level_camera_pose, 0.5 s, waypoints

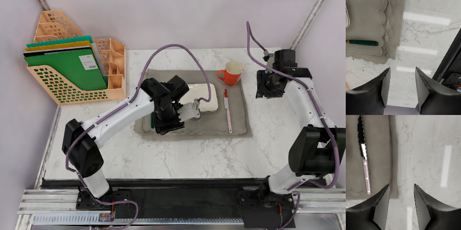R 339 791 534, -2 86 51, 100 2 0, 39. L -54 787 391, 17 98 6, 16 3 -99, 39. Camera 950, -2 87 49, 100 2 0
R585698383498586551600502500039 L487697348517598506516503401039

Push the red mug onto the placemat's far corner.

R586697380500587549600500501039 L480697348519598505516502401039
